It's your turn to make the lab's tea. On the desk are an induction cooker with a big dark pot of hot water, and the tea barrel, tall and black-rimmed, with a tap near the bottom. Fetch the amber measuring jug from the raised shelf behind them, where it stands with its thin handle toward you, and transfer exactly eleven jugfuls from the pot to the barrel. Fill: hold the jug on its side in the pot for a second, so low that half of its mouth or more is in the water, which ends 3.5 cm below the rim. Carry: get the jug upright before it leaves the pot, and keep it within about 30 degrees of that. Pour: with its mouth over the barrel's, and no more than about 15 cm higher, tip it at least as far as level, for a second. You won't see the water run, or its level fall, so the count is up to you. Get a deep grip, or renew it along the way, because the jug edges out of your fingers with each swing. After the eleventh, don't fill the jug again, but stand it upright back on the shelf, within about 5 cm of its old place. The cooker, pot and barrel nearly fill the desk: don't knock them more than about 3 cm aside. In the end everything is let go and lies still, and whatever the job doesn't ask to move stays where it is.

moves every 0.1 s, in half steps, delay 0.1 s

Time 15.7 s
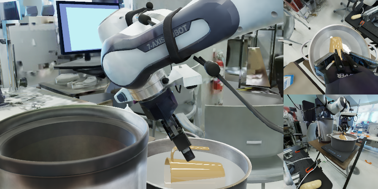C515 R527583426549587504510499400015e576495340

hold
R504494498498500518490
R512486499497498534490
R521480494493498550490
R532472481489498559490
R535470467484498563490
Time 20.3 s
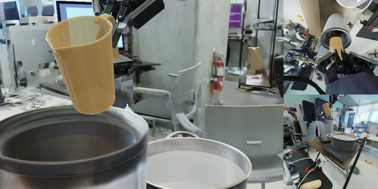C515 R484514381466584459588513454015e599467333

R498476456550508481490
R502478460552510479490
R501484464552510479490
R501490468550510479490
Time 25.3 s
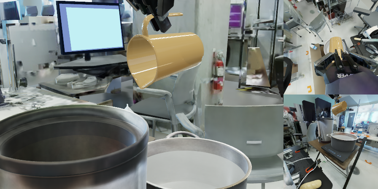C515 R510511405543579543560511420015e585470320

R512570517491522507490
R510574517493520509490
R509580515493520509490
R508592517493522511490
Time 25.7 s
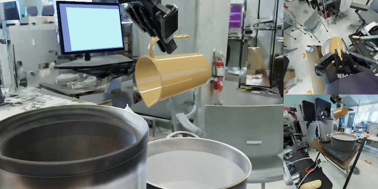C515 R513521408547581536552508415015e583473324

R507576513495518510490
R510582517495518510490
R514586517493520509490
R518594520493524511490
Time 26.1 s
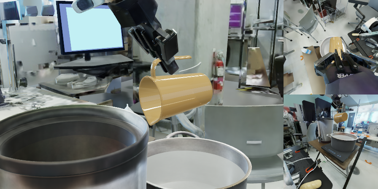C515 R514532411549581531546506411015e582476327

R515576515495520512490
R520574524495522512490
R524574526493524511490
R529582533493528511490
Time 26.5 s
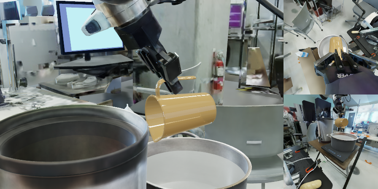C515 R518542415551583525538505408015e581479330

R522566526493522509490
R520572528495522510490
R517576530495524512490
R517584534495528514490
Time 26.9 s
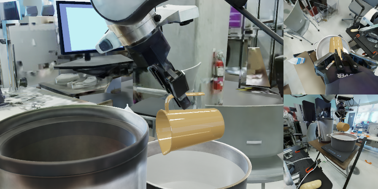C515 R523552419552583518530502405015e581482335

R512566527495524512490
R508572525495522512490
R500580518497522512490
R499588516497522512490
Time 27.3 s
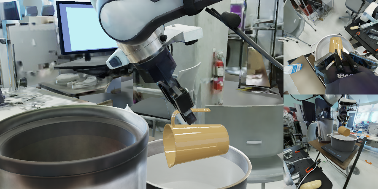C515 R526562423553584512522500402015e581487339

R497574514497518512490
R495568512497516510490
R493558509499516510490
R491552507499516510490
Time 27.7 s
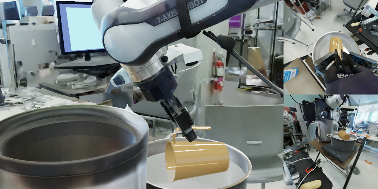C515 R528572425553585508518499402015e580491341

R491548505499514510490
R493542505499514510490
R493536505499512510490
R493532505499512510490
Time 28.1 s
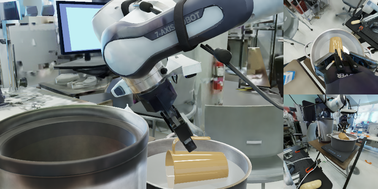C515 R528578425553585507515498401015e579494343

R494528503499512510490
R494528503499512510490
R494530503499512510490
R494524503499512510490
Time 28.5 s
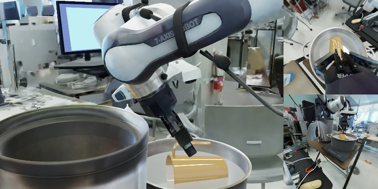C515 R528581425553585506514498401015e579496343

R494520503501510510490
R492514503501510510490
R492510501501510510490
R494510499499510510490
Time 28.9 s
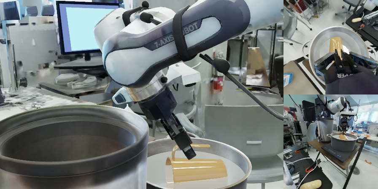C515 R527582426552585506514498401015e579496344

R494510499499510510490
R498508500499508508490
R500506500500506504490
R500504496
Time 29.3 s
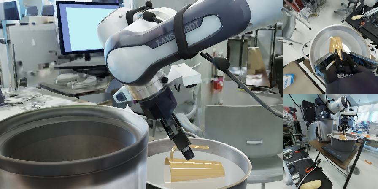C515 R527583427549587504510499401015e579496344

R499502494
R499502494
R500502496
hold
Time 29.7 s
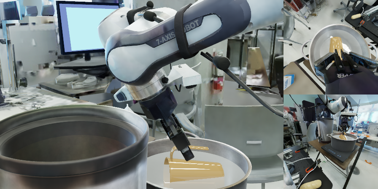C515 R526583426549587503509499400015e579496344

hold
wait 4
R506490501498498518490
R512482499497498534490
R525474494494498548490
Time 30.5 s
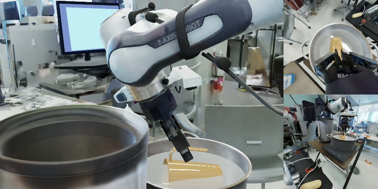C515 R525585427543590504510500401015e582493345

R537462487491498553490
R544460478491496553490
R547464472493494554490
R543474468493492554490
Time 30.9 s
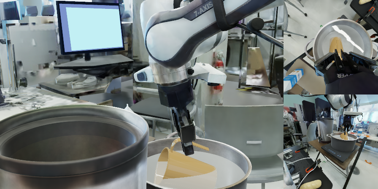C515 R528581430516599501508500400015e594479344

R541480466493492554490
R539486469493492554490
R536488475495492554490
R534492479497492554490
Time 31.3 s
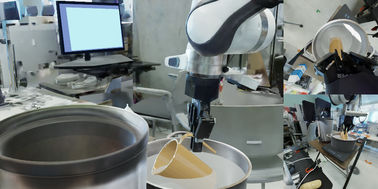C515 R531580428487599497509498400015e607469342

R532494483497492554490
R528496484499492554490
R523496486499492554490
R516482483499492554490
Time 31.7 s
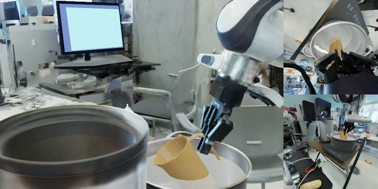C515 R535580426459591493510497401015e616465341

R510468483501492554490
R496430474501494554490
R487396465501494554490
R476364454500488546490
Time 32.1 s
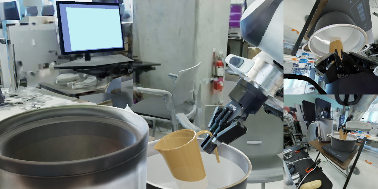C515 R534575424435575491510497401015e622463340

R471346449502484538490
R466338451501472530490
R462338452502460524490
R459342462502450520490
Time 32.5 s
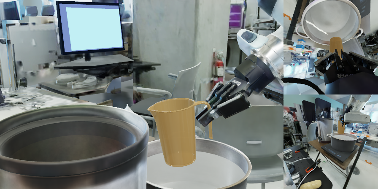C515 R529554417425563483520497402015e625458334

R456348474503444516490
R456352480501442512490
R451356485499442508490
R445360487501442506490
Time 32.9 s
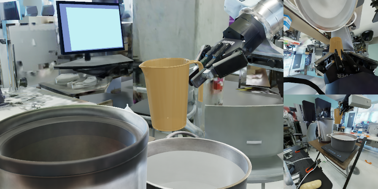C515 R522531410428559464545500411015e625458334

R439366490503442506490
R431396484503446506490
R430424479505450507490
R436450480506456505490
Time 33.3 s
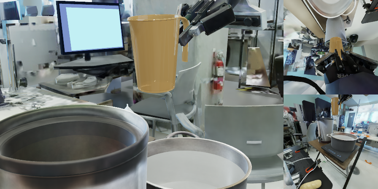C515 R513513404439559448567504426015e621463340

R436468474508462501490
R437474468512466497490
R433476460516470495490
R450480471513478495490
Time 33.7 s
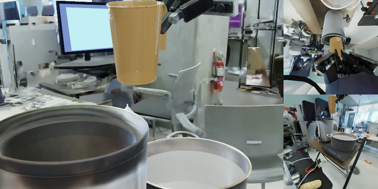C515 R503509397448563442578507438015e615468345

R451492465516480495490
R453502462519482494490
R446512453523482492490
R457510466519486494490
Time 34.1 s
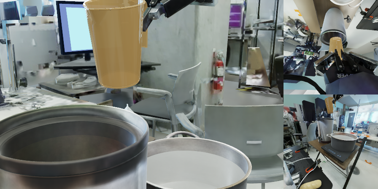C515 R495509390456569443584510447015e609470344

R453518464523490494490
R455524464529492491490
R457528462533494491490
R468516459541498486490
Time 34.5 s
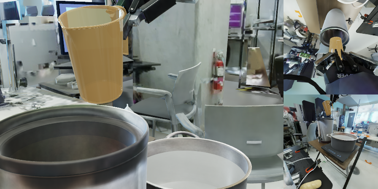C515 R487512383461577449587512452015e605469340

R481502462548502480490
R495488469552506477490
R500482474555508475490
R504482480557510475490
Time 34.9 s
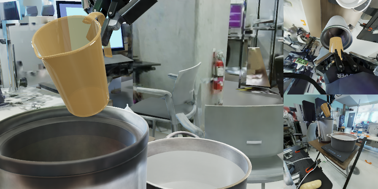C515 R482512376469590469588514454015e603464332

R505486484557510475490
R505490486555510475490
R505492488555510475490
R503492492553510475490
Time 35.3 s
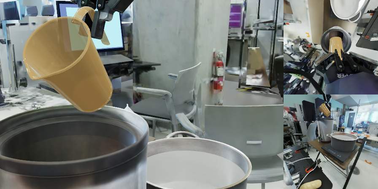C515 R481510371481598495588515455015e601461324

R503492494553510475490
R502490496553510475490
R508490497551510475490
R510488503536510479490
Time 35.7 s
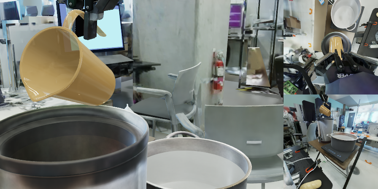C515 R479510368493597522588517456015e598460318

R510488505536510479490
R507488511540510478490
R503490510546512476490
R496492504549512474490
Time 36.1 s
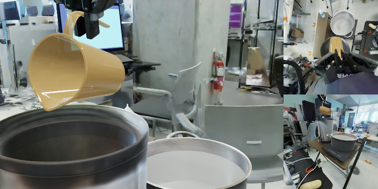C515 R481509367504591542588516456015e594461314

R493494505549512474490
R493494509549512474490
R493494513536510481490
R495492516521508490490
